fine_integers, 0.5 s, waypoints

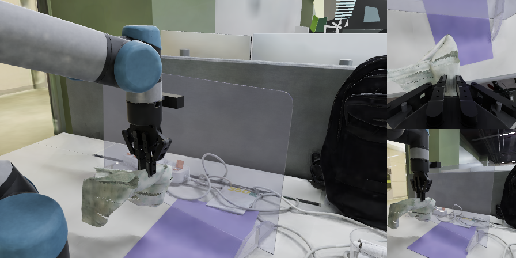R 312 -10 235, -1 0 -100, -20 -98 0, 15. Camera -283 -409 555, 86 41 -31, 43 -90 0
31247,-954,23481,-31249,3094,127,1548

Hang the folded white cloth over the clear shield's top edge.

31552,-775,25307,-31276,3135,6,41
